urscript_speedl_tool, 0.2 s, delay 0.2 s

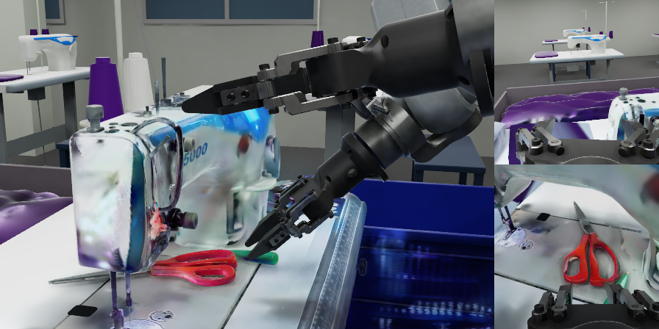R 9 291 753, -76 65 -8, -10 0 99, 43. L -21 60 451, -90 24 37, 39 3 92, 89. Camera 327, 0 23 97, 100 0 0

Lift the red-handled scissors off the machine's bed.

speedl(in_tool([-0.004, 0.001, -0.005, 0.01, -0.01, -0.01]), a=5) # right
rq_move(129) # right
speedl(in_tool([0.000, 0.000, 0.000, 0.00, 0.00, 0.00]), a=5) # left
rq_move(0) # left
